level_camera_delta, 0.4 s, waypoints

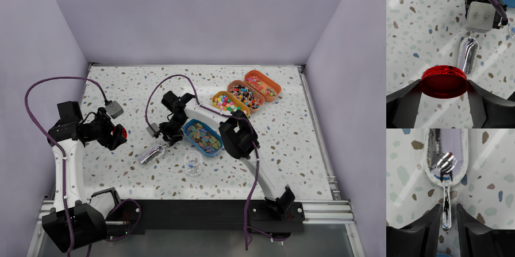R -106 951 458, -52 77 -38, -58 1 81, 22. L -269 777 409, 54 64 54, 71 -2 -70, 64. Camera 974, 0 88 48, 100 0 0

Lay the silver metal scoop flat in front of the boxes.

R501502499499501499478 L500500500500500500459
